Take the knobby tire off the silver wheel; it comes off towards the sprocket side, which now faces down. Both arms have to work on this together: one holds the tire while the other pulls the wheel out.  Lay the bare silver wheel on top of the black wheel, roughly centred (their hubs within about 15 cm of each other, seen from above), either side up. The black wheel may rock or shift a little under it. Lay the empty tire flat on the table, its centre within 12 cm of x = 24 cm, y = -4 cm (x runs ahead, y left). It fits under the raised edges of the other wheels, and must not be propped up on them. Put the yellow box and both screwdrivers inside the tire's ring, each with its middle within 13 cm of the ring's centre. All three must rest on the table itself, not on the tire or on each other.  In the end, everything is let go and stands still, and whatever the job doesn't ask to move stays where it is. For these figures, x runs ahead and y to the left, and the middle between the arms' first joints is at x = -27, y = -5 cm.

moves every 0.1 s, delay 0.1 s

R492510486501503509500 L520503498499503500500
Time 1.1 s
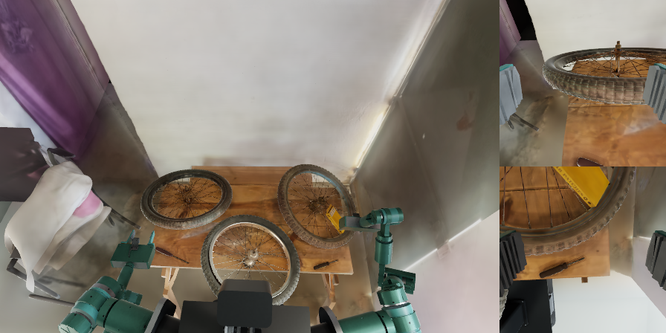C557 R614822375502597524600500492080e630800312 L379818368502537593600502496080e375797228

R484523470500506518500 L539506498499505501500
R479531460499508523500 L553508497498507501500
R477533457500510525500 L562508496498508500500e518502502
R477533455500510526500 L564509496498508500500
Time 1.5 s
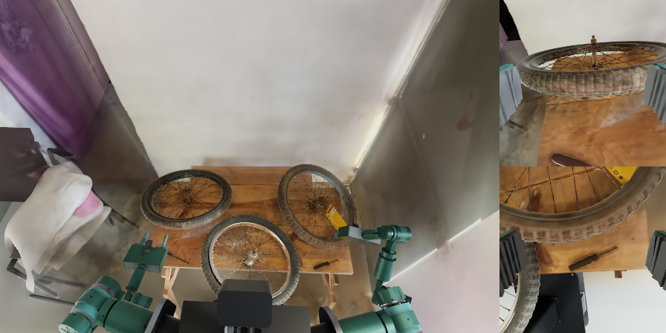C557 R605832363474592530592533480080e621810291 L401821365512540591599503486080e383797227

R476533454500509526500 L564509496498508502500
R476533455500509526500 L564510495498508501500
R476532455499510527500e471498424 L564511495497508500500e510506510
R476531455499510527500e473491429 L564511494497509501500e502509515
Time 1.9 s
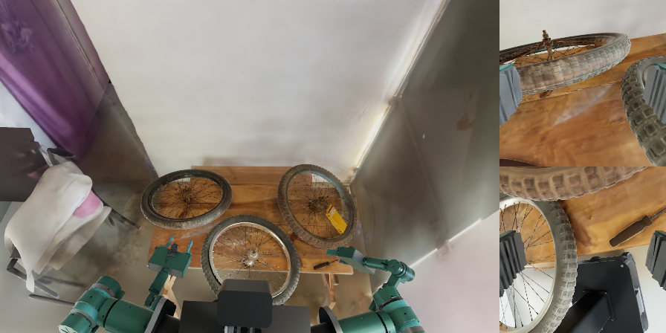C557 R594845345445574539568567470080e605814261 L430825361523544587596503474080e392798229

R477531455500509526500 L563512494498510502500
R477531456500510526500 L564513494497513502490
R476530456500511527500 L564514493496516502490e487521535
R475527457501510527500e491486468 L563515492496516502487e484523543
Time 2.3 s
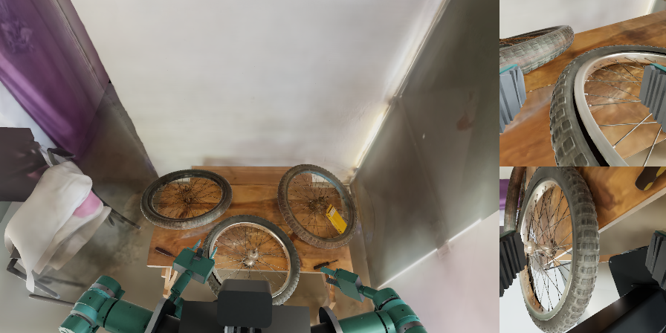C557 R584857330429551549537586466080e594810242 L455830357535548580590504458073e394802235

R474525458501510527500e499490478 L561516492496517502491
R470518459500508522500 L562516492496517502487
R464510461500506518500 L562517492496516502490
R456500462500504511494 L553514494497514502490e505511545
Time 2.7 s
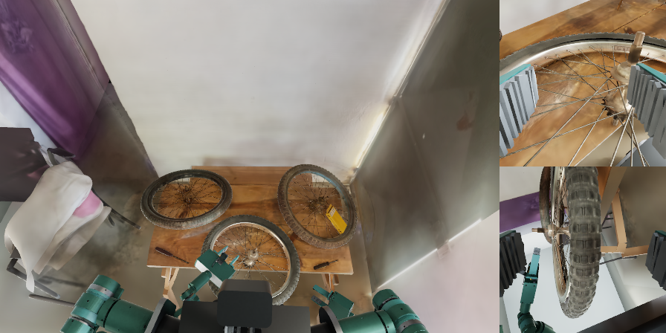C557 R568867312423519561497594466080e586805233 L485839350555555563574503433055e393810254

R450493464499502504494 L544511495497512501493e503509544
R456491470500501502495e478478473 L522506500499506501500
R464491476e489480474 L504502503
R482494485 L499501502
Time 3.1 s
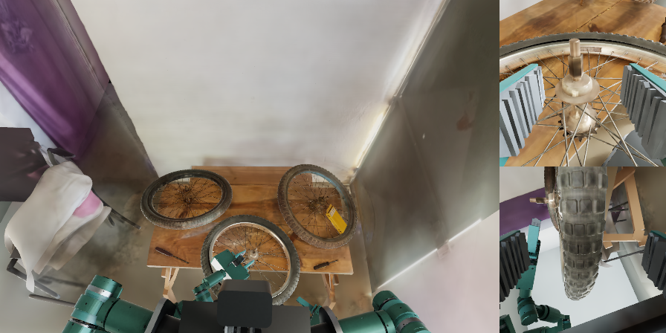C557 R549864300424516563492594466074e576799226 L497841348561557556567502425049e395812266

R496498494 L499500502e495501508
R501500498 L499500502e495501508
R501500497 L499501503
R501500497
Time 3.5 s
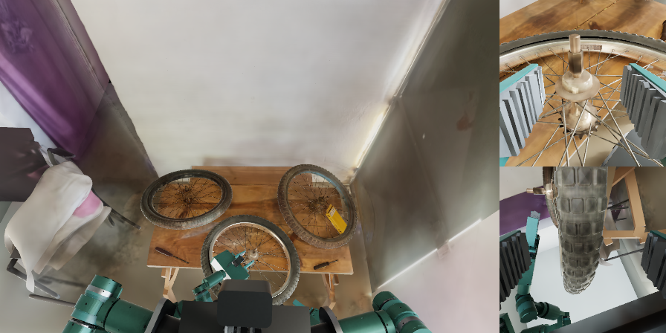C557 R547864299423516562492594466074e575797224 L497842348560557556567502426049e395813267

R501500497
hold
hold
hold
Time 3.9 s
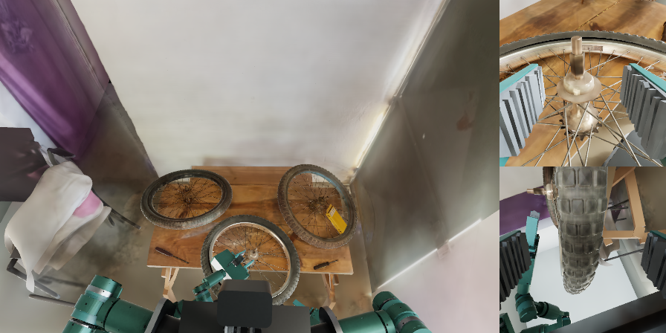C557 R547864299424516563492594466074e575797224 L497842349560557556567502426049e395813267

hold
hold
R488500509500500500490 L508509510500500499492
R476500518500500500490 L516518521500500499492
R474500519500500499489 L517518523500500499491
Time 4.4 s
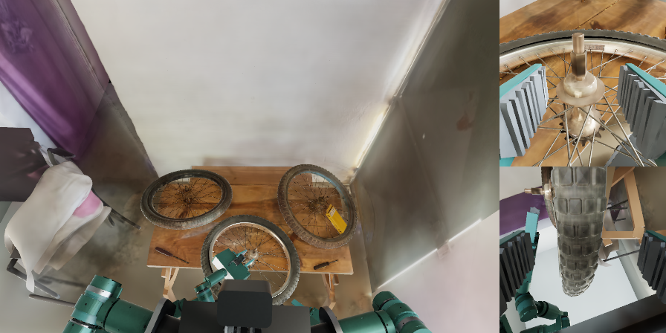C557 R544864301424516562492594466067e574796224 L499845351560557556567502426044e396813270

R477500516500500499492e502498497 L517515521500500499494e509500527
R483501512e510500495 L512511515e504500524
R489501508 L509506510
R495501503500500500460 L504503505500500500462
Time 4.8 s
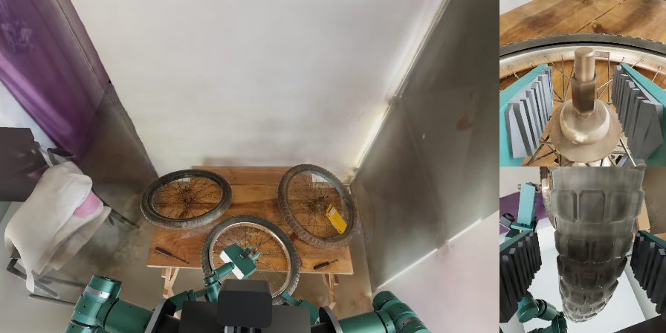C557 R536864309424517562493594467059e573796224 L506851360561556556567501426038e400813279

R499500500500500500460 L501500501500500500463
R500500500500500500460e514500493 L500500500500500500472e495500507
R500500500500500500461e514500494 L500500500500500500483e495500507
R500500499500500500464 L500500500500500500484
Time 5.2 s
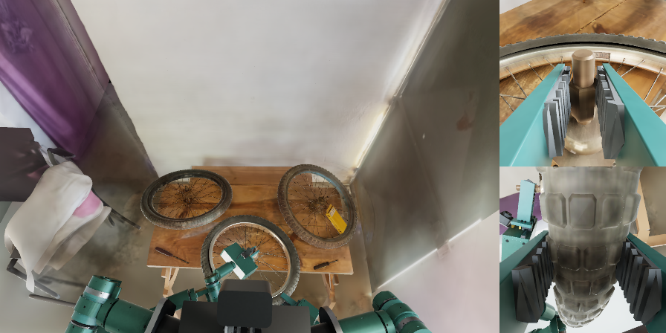C557 R535864309424517563493594467037e575796224 L507851360561556556567501426017e400813281

R500500500500500500465 L500500500500500500484
R500500500500500500465
hold
hold
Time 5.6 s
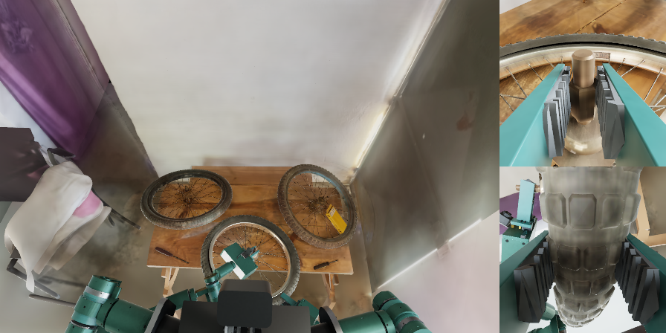C557 R535864309424517563493594467036e576796223 L507851360561556556567501426017e400813281

hold
hold
hold
R500497499500499499490 L499497498500499498490
R501495497500499497490 L498495496499499496490
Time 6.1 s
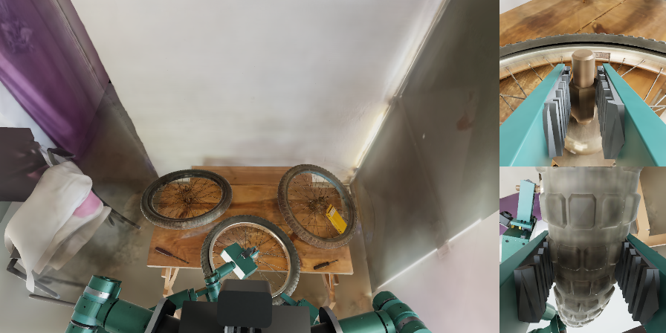C557 R535864309424517562494594466036e577795222 L506851360561556556567501426017e399813280

R502493495500499495490e512490482 L496492494498498494490
R502490493500498493490e517487477 L495489493498497492490
R501490492501498493490 L495490492499497491490e486501489
R501491493502498493490 L496489493500498490490e486501490
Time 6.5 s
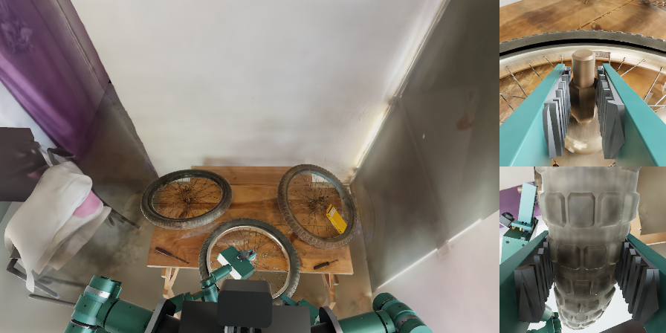C557 R536860306424524560503594466036e580791215 L503850356564553556570491430017e396813275

R501494494502498492490e515489484 L495491495501498490490
R501497494503499492490e520491485 L495494495501497490490
R502499494504498493490 L495494495501497490490
R502501496505498493490 L496494496501498489490e499497477
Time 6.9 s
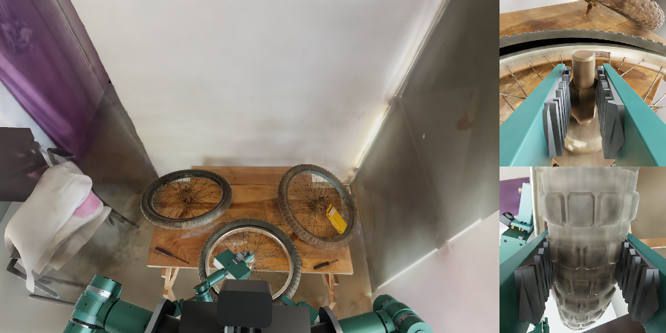C557 R536857305425529560513595471036e584788210 L500848354568543559571481432017e392813267

R502504498505498494490 L496494497501498490490e502496478
R502507498505498496490e521502498 L496493498501498491490
R502511499507499498490e524508503 L497493498501498491490
R502516499508499499490 L498492499501498491490
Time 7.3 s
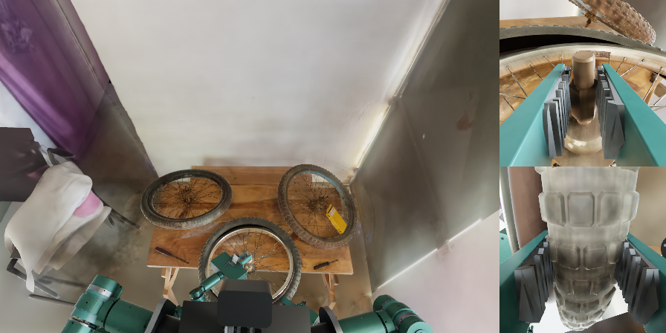C557 R536859304426528561520596481036e587788210 L497847353571534562571474434017e394811257

R500517501505500500490 L500490499502499494490
R498518503503501501490 L501487500502500497490
R491518507501503502490e502513515 L502481500e491502504
R484516510500503503490e500512515 L502478499502501501490
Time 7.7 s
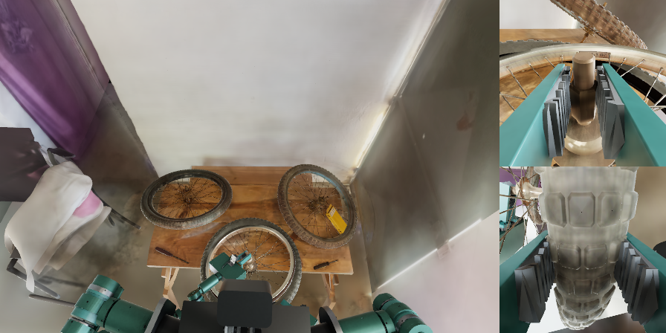C557 R536870304427527563521596483036e588793215 L497842353572529564570472434017e395810254

R486510513501503504490 L501474500503501502490
R491507514502503504490 L501470501503501501490
R495504516504503504490 L501463503504501503490
R497503518506502504490e504515522 L500456505505501504490
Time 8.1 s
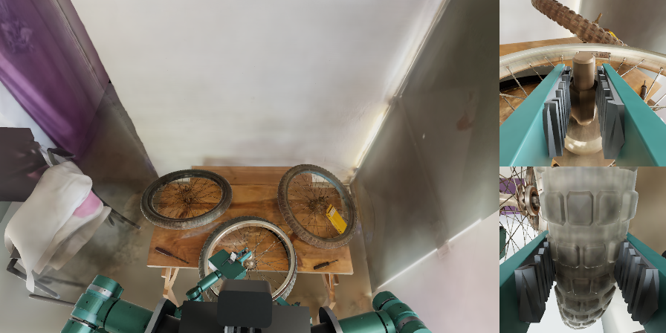C557 R531874310429521567515598485036e587799223 L497830353571529564570477432017e389812261

R498501515506502504490e508514520 L500461506505502503490e486505535
R499499511505501503490 L500471505503502503490e491503530
R499498506503500502490 L500485503
R499498502 L501494501
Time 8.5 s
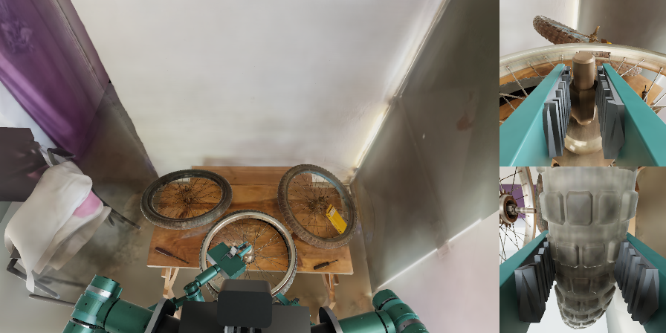C557 R531875314429514569511599491036e588803229 L497818355571529564569485430017e385813272

L501498500
L501497500
R500498501 L501498500
R500498501
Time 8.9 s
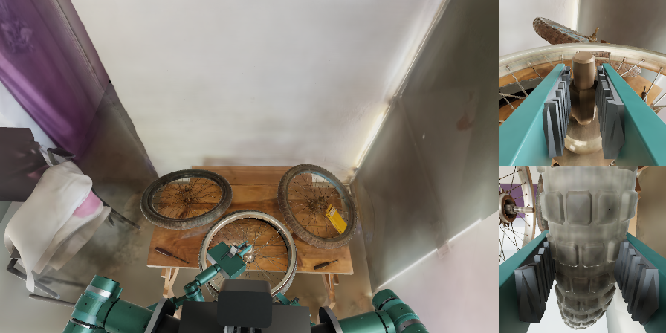C557 R531875314429514569511599491036e588803230 L497818355571529564569484430017e385813272

hold
hold
hold
hold
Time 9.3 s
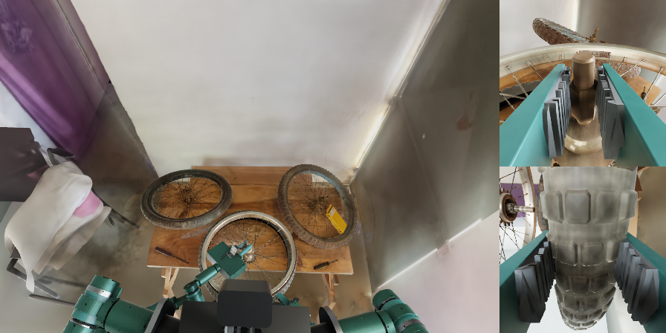C557 R531875314429514569511599491036e588803230 L497818355571529564569484430017e385813272

hold
hold
hold
hold
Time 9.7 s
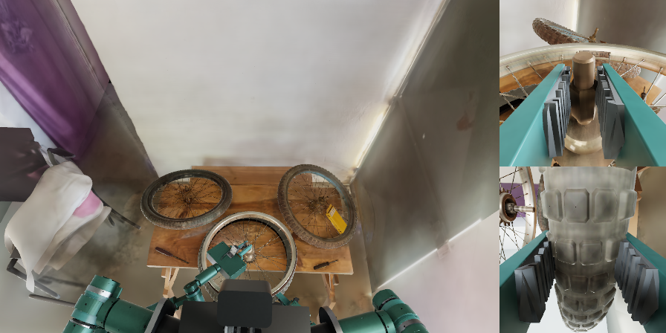C557 R531875314429514569511599491036e588803230 L497818355571529564569484430017e385813272

hold
hold
hold
hold
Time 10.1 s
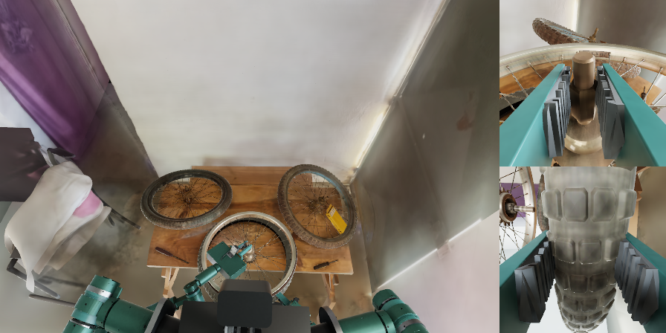C557 R531875314429514569511599491036e588803230 L497818355571529564569484430017e385813273

hold
hold
R500501504500501500490 L493488510499498500490
R500503508501502501490 L486477521498496501490
R501506515502503502490 L479470533498496502490
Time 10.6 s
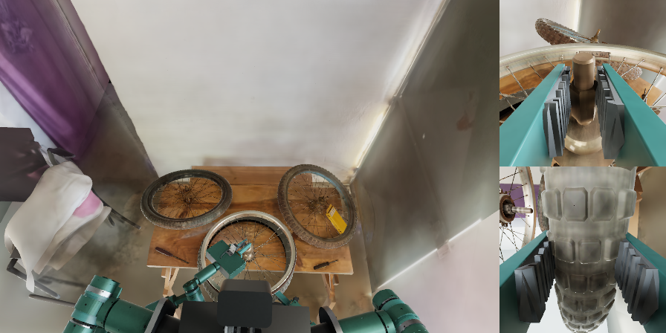C557 R531875315430513570510599492036e588804231 L496814358570530565571483431017e385813276

R501508521502504503490 L475469539497495503490
R501508524502504503490 L473473544497494503490
R501507524502504503490e499511529 L472477546496495502490
R501506523501503502490e500508524 L470485548497495502490
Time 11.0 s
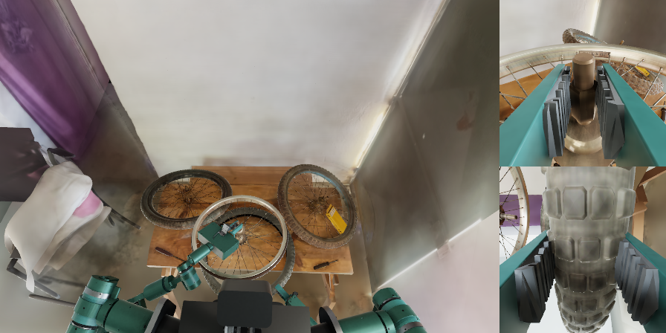C557 R532879325434507575505600495036e586808243 L484802378563537568577483439017e385812296

R501505522500503501490 L470490549497495502490e495490535
R502504521 L469497550497495503490
R502504521501502500490 L469500550497495502490
R502505518501503500490 L469501550497495502490
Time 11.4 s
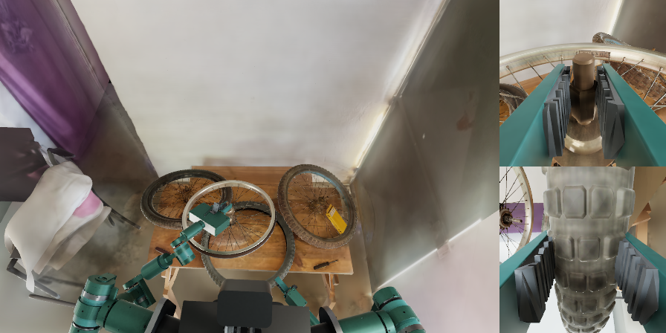C557 R532880334436506577504600496036e585811252 L471800400556543571582483445017e382807312

R501505514 L469501550497495502490
R501505508 L469501550497496502490
R501506503 L469501550497496502490
R500506501498500499490 L469500550497495502490
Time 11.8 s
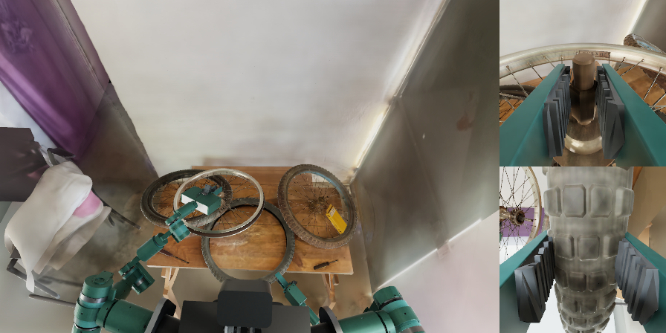C557 R532881337437505578503600497036e584812258 L461802419550548572586484451017e378801324

R500506501e503500499 L469500550497495502490e499483525
R501505499 L469503549497495502490e501483523
R500502499 L469505549497495502490
R500502499 L471510545497495502490
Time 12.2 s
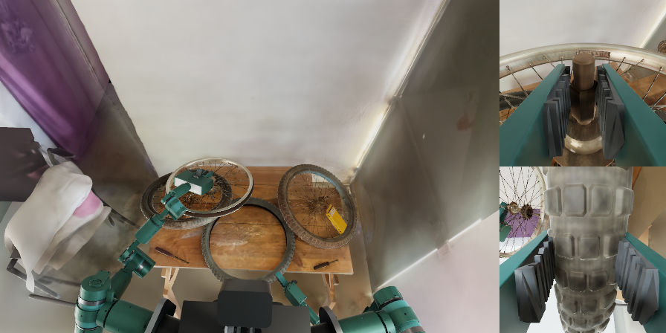C557 R533882338438505578503600496036e585812259 L447804444542554573590485459017e378793336

R500503499 L473515541497495502490
R500503499 L476519535497494503490
R500502499 L479520529497494503490
L481522526496494502490
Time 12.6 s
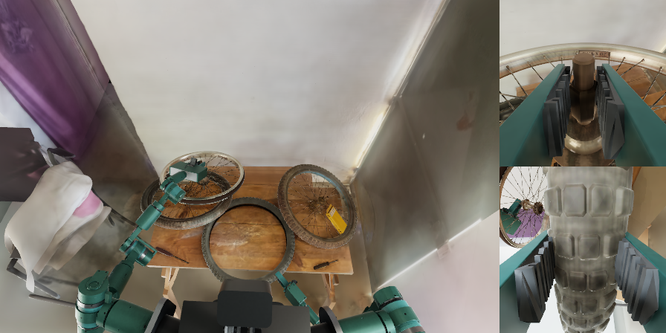C557 R533882338438505578503600496036e585812259 L436813460533559574594488468017e381786343

L482525524496494502490
L484526521497495503490
L486525519497495502490
L493513511498497501490
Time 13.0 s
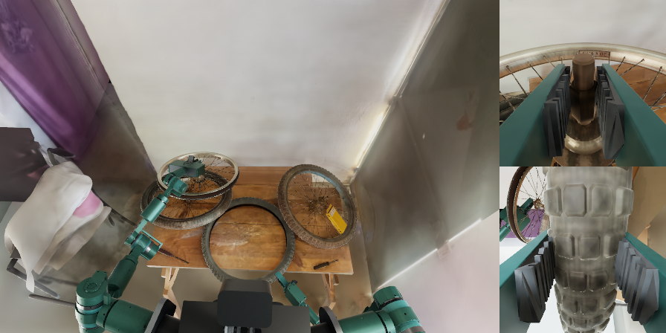C557 R533882338438505578504600496036e585812259 L428825470524564573597489477017e386782347

L499501503
hold
hold
hold
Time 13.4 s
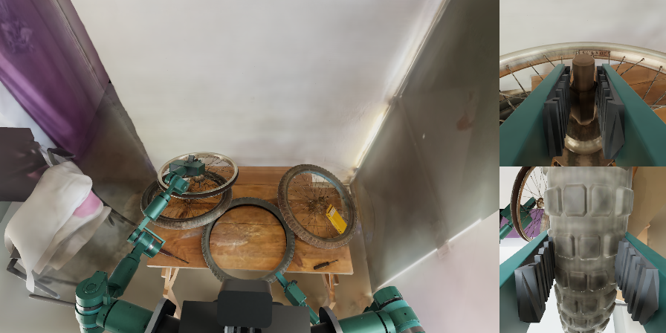C557 R533882338438506578504600496036e585812259 L429825470524564573597489478017e388780348

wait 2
R500500500500500500529 L501509496501501501490
R500500500500500500529 L502518491502502501490
R500500500500500500524 L504523490500502502490
R500499500500500500513 L506524492499501504490
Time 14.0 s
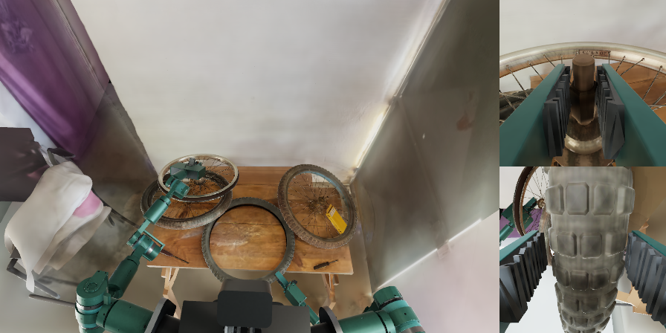C557 R533883338438506578504600496062e585812259 L429831467524564573597491476017e388783346

L507519494498502505490
L507516495497503505490
L506513497498503505490
L506512497498502505490
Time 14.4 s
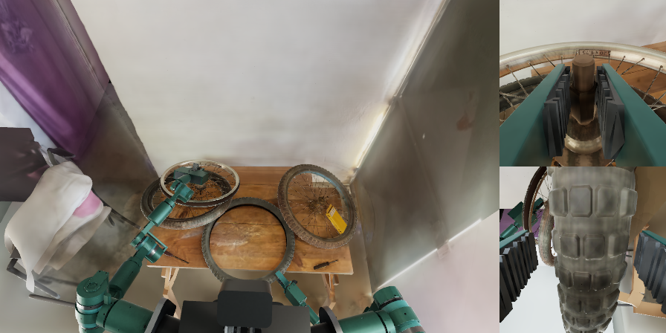C557 R533882338438506578504600496064e585812258 L432839465522568570596498472017e391783346

L505510497499502504490
L503508498499502503490
L502505499
L500502499
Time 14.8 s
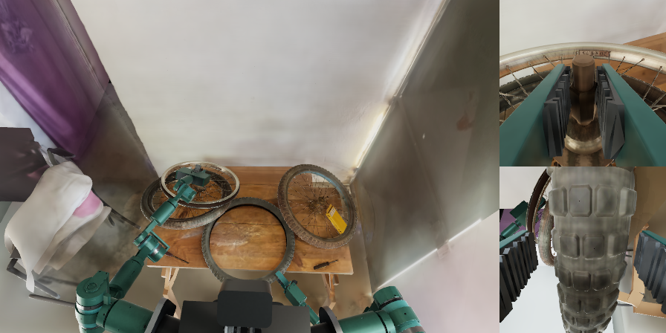C557 R533882338438506578504600496064e585812258 L434841465520569570595502470017e394782346

hold
L500502499
L500502499
L499501499
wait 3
R511499487 L500501499500500500528
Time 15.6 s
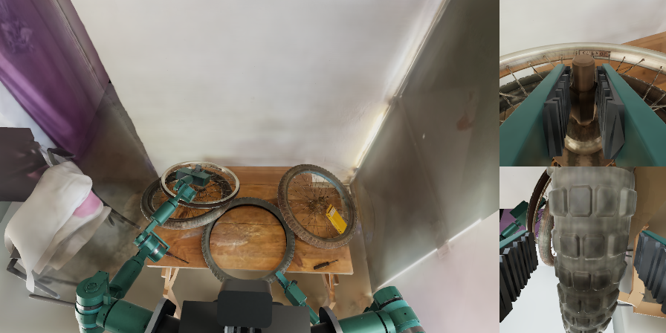C557 R533882338438506578504600496064e587812255 L434841465520569570595502470017e393783346

R522498475 L500500499500500500528
R532488477502497495500 L497487489500500501522
R539477483504494491500 L494476478500500501511
R543467494506490486500 L489469465500499501500
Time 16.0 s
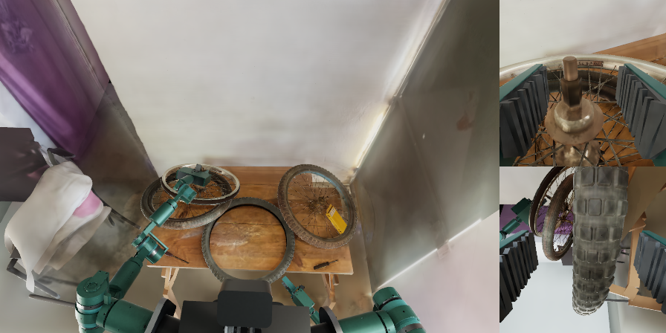C557 R543878331436507576509600498064e594810245 L435835462521568570595502470044e390785344

R543459505508487483500 L487465455500497500500
R544459509509487481500 L484470449500493500500
R545460511509487481500e559484490 L483475446499491501500
R547465516509487481500e560486505 L484477445499490501500
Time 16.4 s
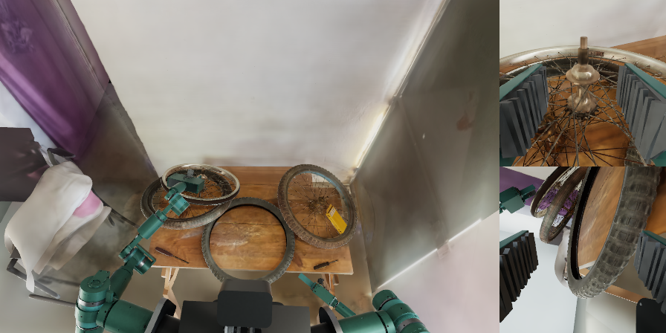C557 R565858333425519563535592515064e621802232 L427820439514569571598501479044e378794334

R549470522509487481500 L486477444500490500500
R550476528508487483500 L484483442500490500500e503519473
R550482532507488484500 L484489441499489500500e508520471
R549487536507490485500e541491541 L485500440499485500500
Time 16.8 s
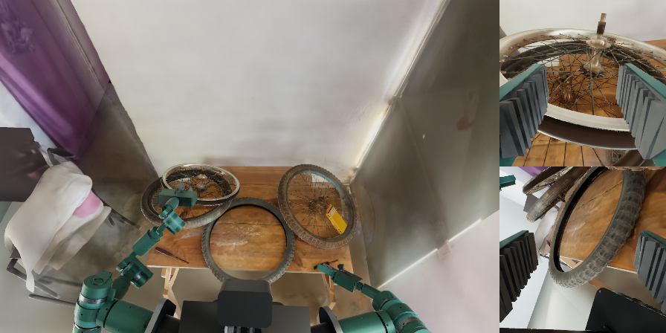C557 R587847344421533552554578532064e646797241 L419811415502569572600501496044e377802322

R549492539507490486500e532492545 L484508440500482500500
R549494540507490486500 L485519442499481500500
R549493541507490486500 L486528445499480500500
R548493541507490486500 L486532446499481500500
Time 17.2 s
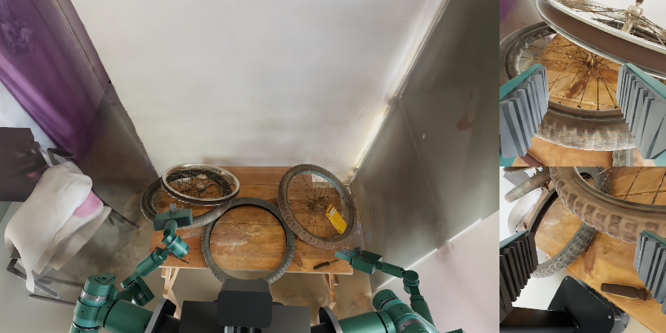C557 R606845358422544545562564546064e660792257 L412817394484569570598500522044e382808308

R548493542507490486500 L486534446499481499500e514514446
R546495544507489485500 L486534447499481500500e515510444
R543497547507489485500e504484560 L487534446499481500500
R522508553507489485509e489493564 L487538452499480500500
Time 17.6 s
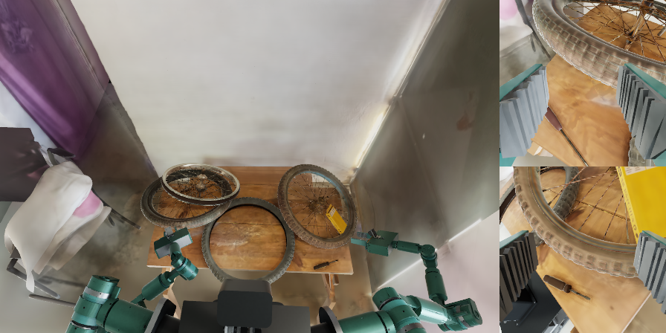C557 R630843378428559536566541564064e667784284 L404833368463570561585499553044e388813286

R502517558508489485509 L488542458499479500500
R488523551507490487511 L493544477499476499500
R480527544505492490507 L497545495498474499500
R477526530503496495500 L497544506499474499500
